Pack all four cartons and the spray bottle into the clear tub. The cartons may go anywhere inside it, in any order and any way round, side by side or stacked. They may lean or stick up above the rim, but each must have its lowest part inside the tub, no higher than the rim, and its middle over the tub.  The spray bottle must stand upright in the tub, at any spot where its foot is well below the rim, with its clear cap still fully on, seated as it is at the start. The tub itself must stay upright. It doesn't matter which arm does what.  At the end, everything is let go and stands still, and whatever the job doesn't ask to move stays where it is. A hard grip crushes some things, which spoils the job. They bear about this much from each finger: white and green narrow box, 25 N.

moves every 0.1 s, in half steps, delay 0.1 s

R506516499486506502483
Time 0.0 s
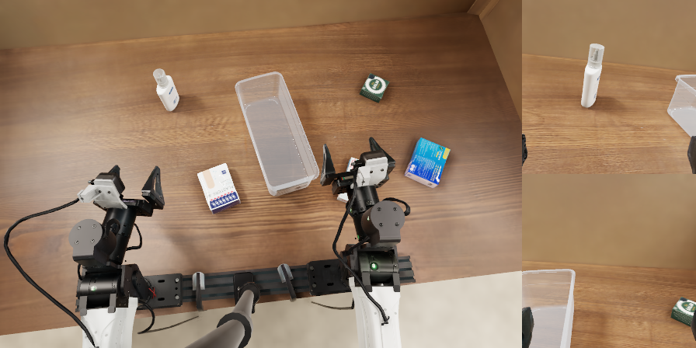C570 R539662327483498598598499517095 L426672314510511599598482492095

R512530497473512502483
R526548495452522506492
R539548495438534508500
R548558494427542509500
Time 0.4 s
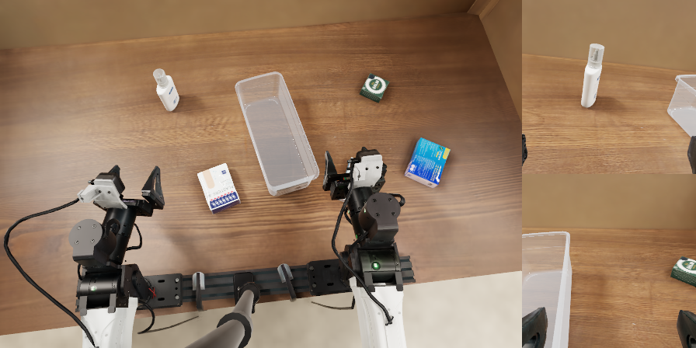C570 R540674326487523596599502513078 L426672314510511599598482492095

R552562495424548509500
R555562497425550508500
R551564499427550509500
R546556500435546508500
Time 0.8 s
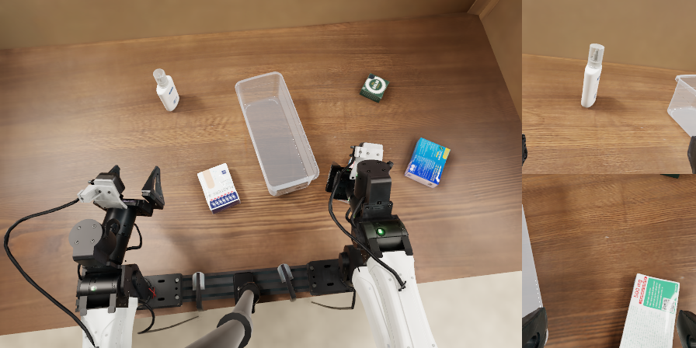C570 R545688324502564577600505493078 L426672314510511599598482492095

R543548503444544507500
R534526509464534504500
R526512513478526503500
R517494514492518501500
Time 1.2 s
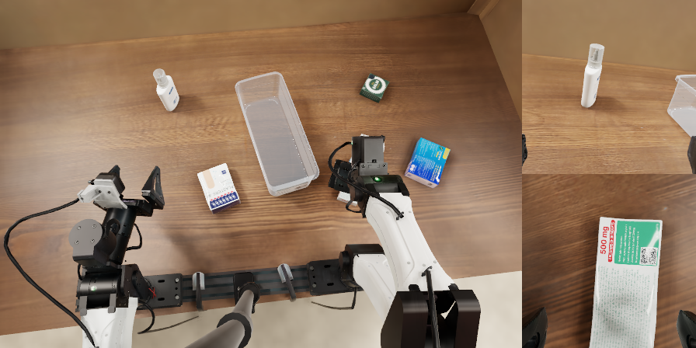C570 R551702321512591541596500472078 L426672314510511599598482492095

R513488515500512500500
R510484516504510498500
R509484515504508498500
R509484515504508498500
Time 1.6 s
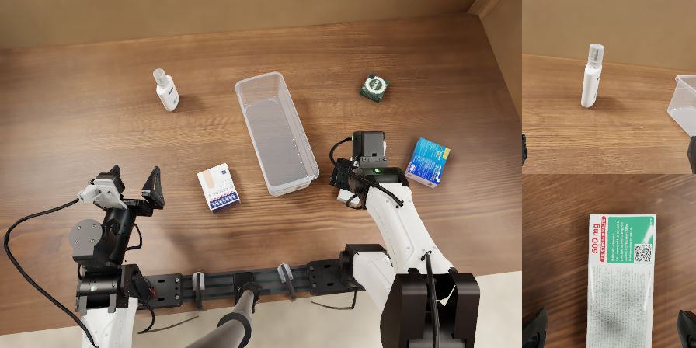C570 R552703321513592537595499468078 L426672314510511599598482492095

R509484515504506498500
R507488511504506498500
R506494505
R504498501
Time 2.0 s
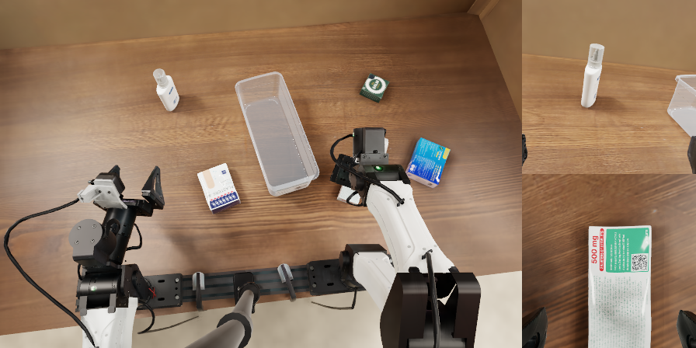C570 R553701323514591538594499466078 L426672314510511599598482492095

hold
hold
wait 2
R502514497499498502500
R503528492497498500500
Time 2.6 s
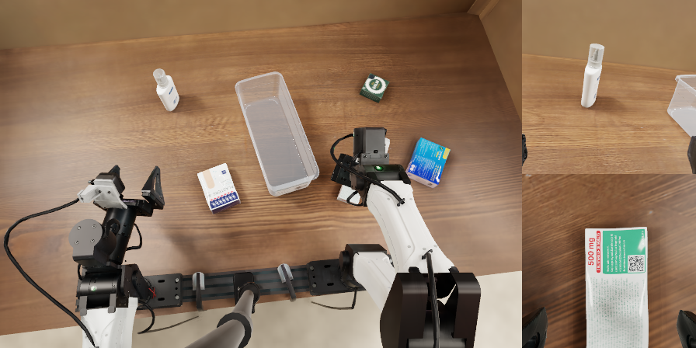C570 R553701323515591538593499465078 L426672314510511599598482492095

R503550490497496500500
R502572481492494501500
R500576474489492501500
R494570475489492501500
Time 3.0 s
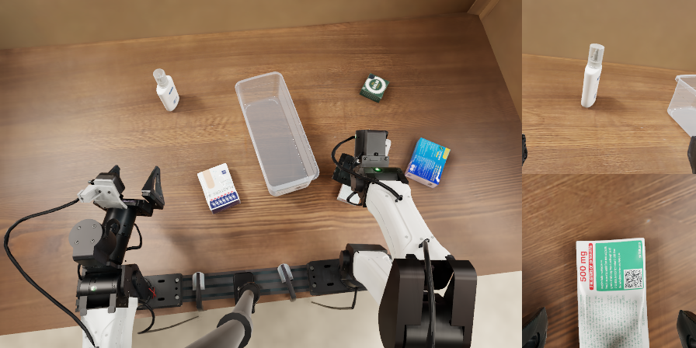C570 R555704325516590540593500463078 L426672314510511599598482492095

R490554477492492501490
R490544477490492503490
R491530483496492502495
R490522487498492503500
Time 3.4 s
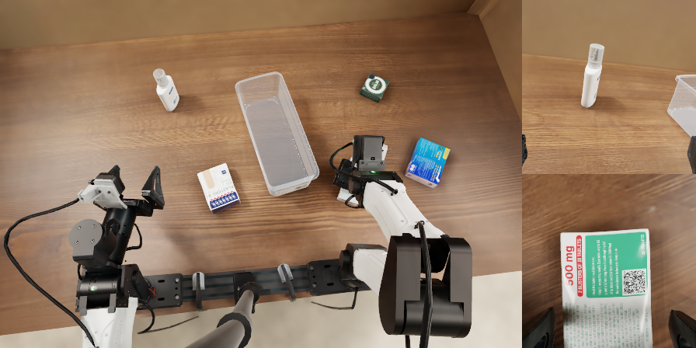C570 R555711324517591539593499463069 L426672314510511599598482492095

R490520484496492502500
R491518483496492502500
R491520483496492502500
R489520481495492503500
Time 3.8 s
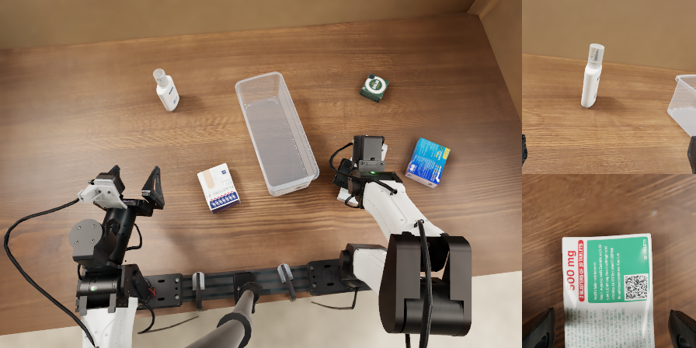C570 R555711325517590540593499463068 L426672314510511599598482492095

R489520481493492502500
R490520480493492502500
R491516485496494502500
R492510491
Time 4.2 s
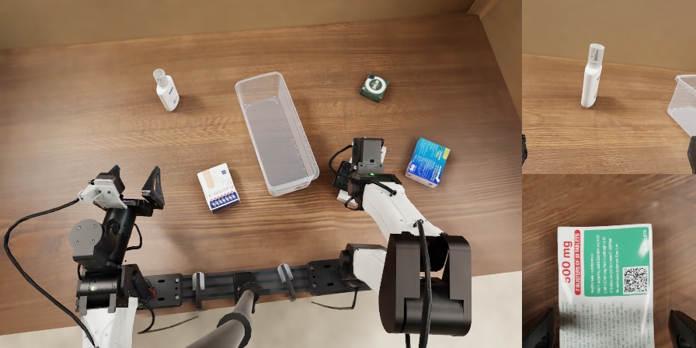C570 R555713323516591539593498464068 L426672314510511599598482492095

R494504498
hold
hold
hold
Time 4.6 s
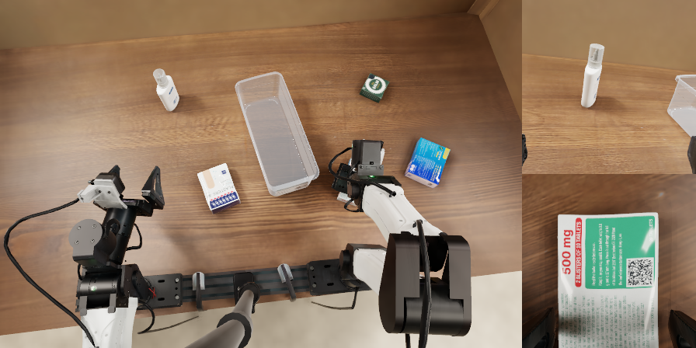C570 R555714323515591538594499465068 L426672314510511599598482492095

hold
R501500498500500500495
R501500498500500500495
R500500500500500500494
R499498502500500500494
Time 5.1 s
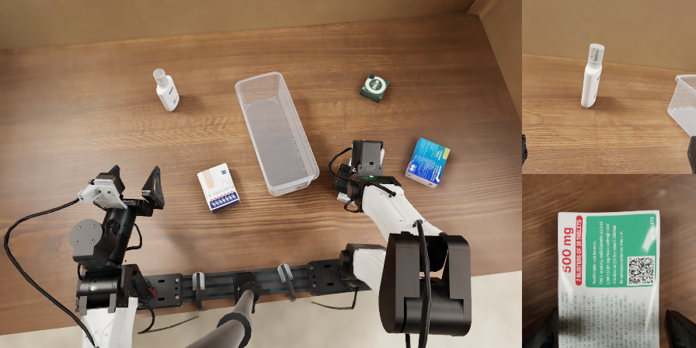C570 R555714323515591538594499466063 L426672314510511599598482492095

R500498500500500500494
R502498501500500500494
R502498501500500500494
R499498502500500500494
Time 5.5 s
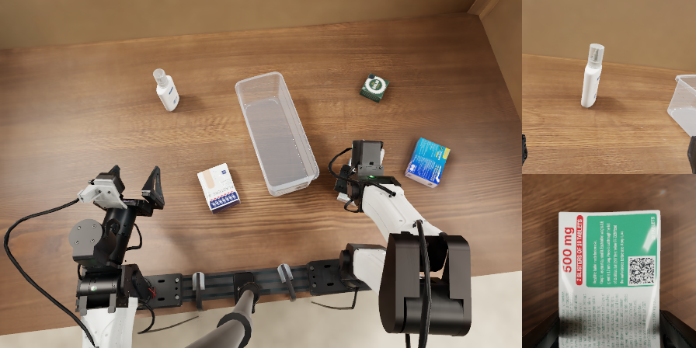C570 R554714323515591538594499466053 L426672314510511599598482492095

R499498502500500500494
R502498501500500500495
hold
hold
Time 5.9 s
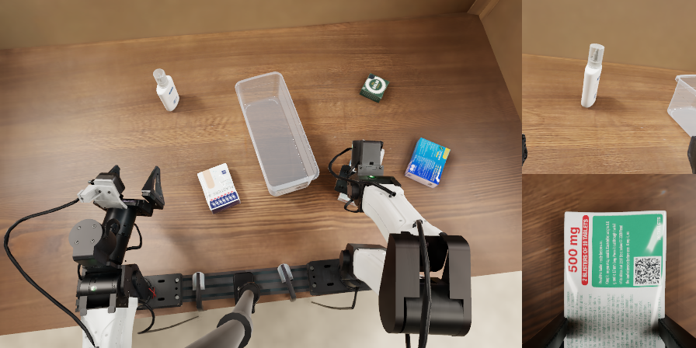C570 R554714323515591538594499466046 L426672314510511599598482492095

hold
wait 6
R499498502500500500495
R500498503500500500495
hold
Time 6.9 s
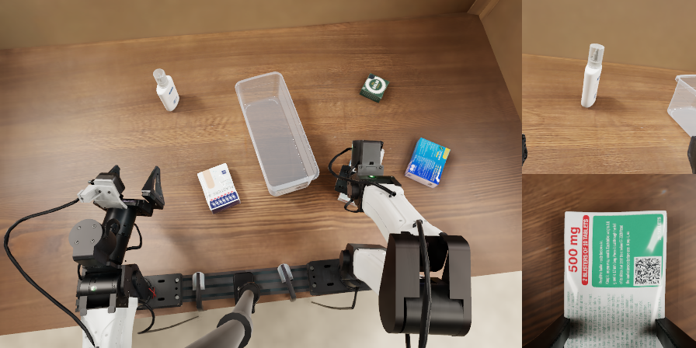C570 R554714322515591538594499466044 L426672314510511599598482492095

hold
R500472513507502501500
R500446523513502500500
R498400529513500500500
R494366531513498500500
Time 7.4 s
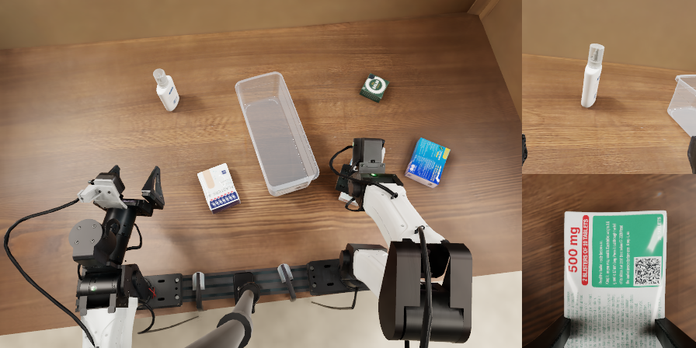C570 R554710322515592537594498466043 L426672314510511599598482492095

R476352537513488500500
R461352540513480500500
R426388556507468501500
R400418569504460501500
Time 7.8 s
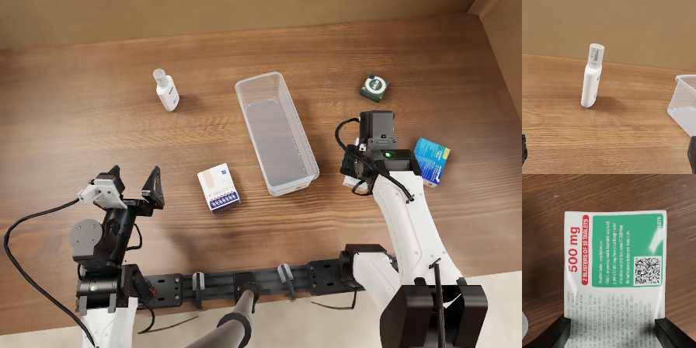C570 R551687326512591540596499473043 L426672314510511599598482492095

R381462574498458499500
R377490574496458499500
R376502578498460499500
R374506584502462501500
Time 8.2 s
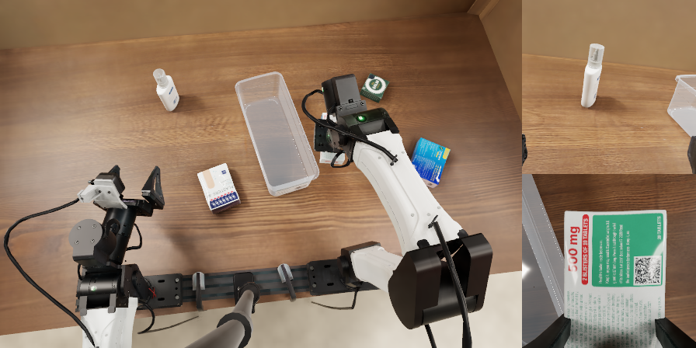C570 R532680339503592540600498497043 L426672314510511599598482492095

R371506587503462502500
R371508584503462502500
R385508573502464501500
R398508562503468500500
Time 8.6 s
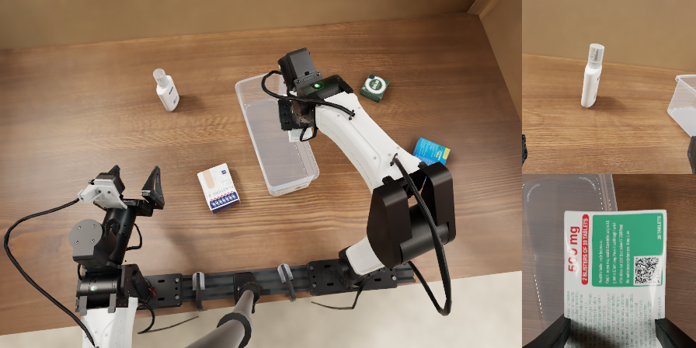C570 R512682353495592539599499517043 L426672314510511599598482492095

R424504545504476501500
R443504531503480502500
R464500517503488502500
R474500510503492502500
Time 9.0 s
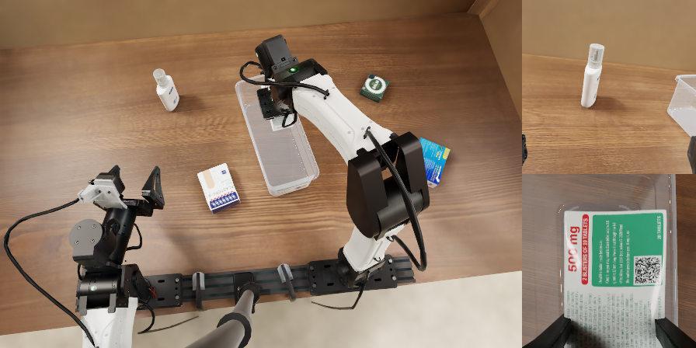C570 R502683360490592538596499528043 L426672314510511599598482492095

R479500504502494501500
R481500505
R482500504
R483502502
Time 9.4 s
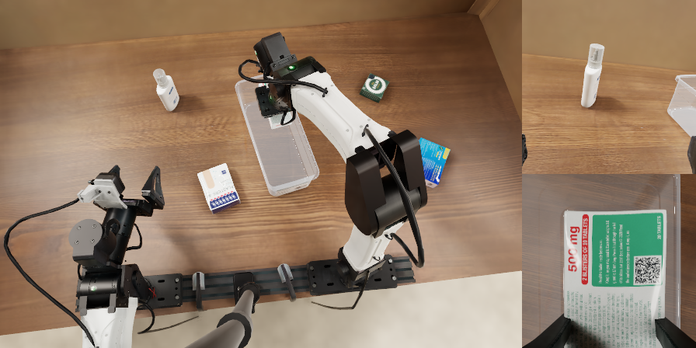C570 R501683361489592539595499530043 L426672314510511599598482492095

R487502500
R490500503
R495500503
hold
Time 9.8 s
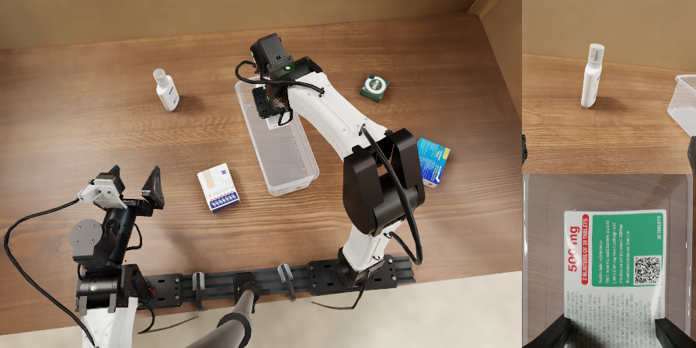C570 R499683361489592538595499531043 L426672314510511599598482492095

hold
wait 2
R501514496
R502530491498500499500
R504566485495500496500
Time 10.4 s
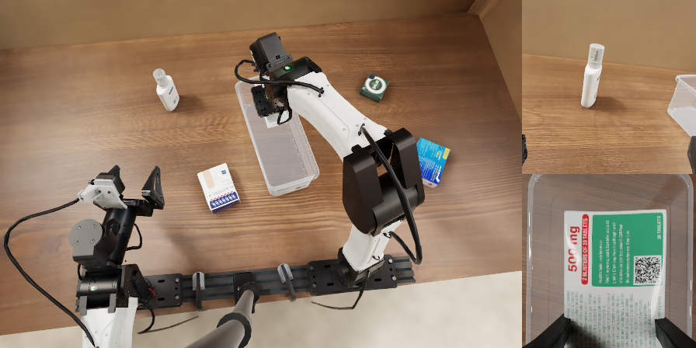C570 R498683362488591540595499531043 L426672314510511599598482492095

R508604476491500495500
R513622474488500493500
R517624472488500493500
R514608475489500494500
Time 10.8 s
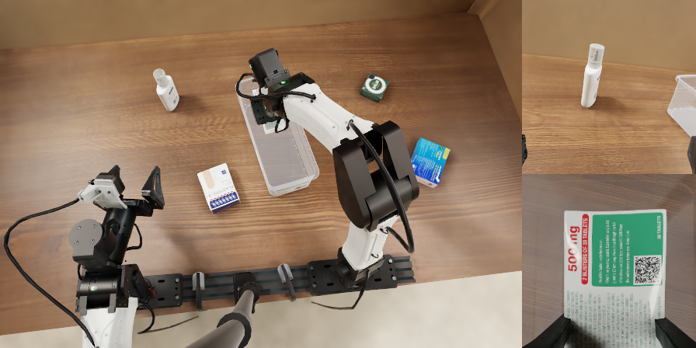C570 R497695363486590542595500532043 L426672314510511599598482492095

R515594474491500495500
R514580475491500495500
R515570474491500495500
R514554475491500495500
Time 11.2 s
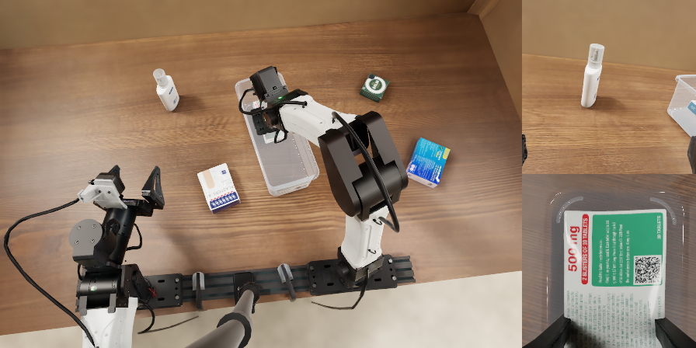C570 R497707363487590541595500532043 L426672314510511599598482492095

R516544477491502495500
R512530481495502496500
R510522485
R511522483
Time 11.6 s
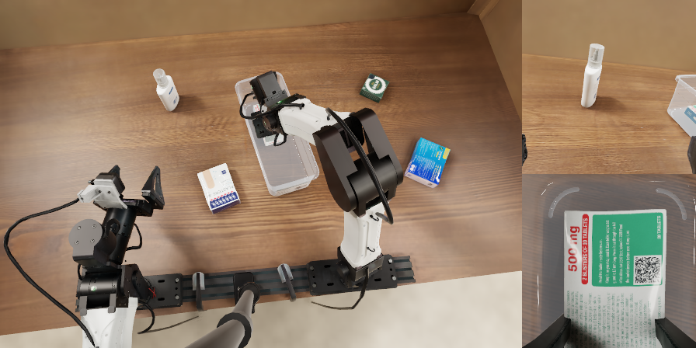C570 R497711363487590541595500532043 L426672314510511599598482492095

R512522481495502496500
R514520483
R514518483495502496500
R516520480494502495500
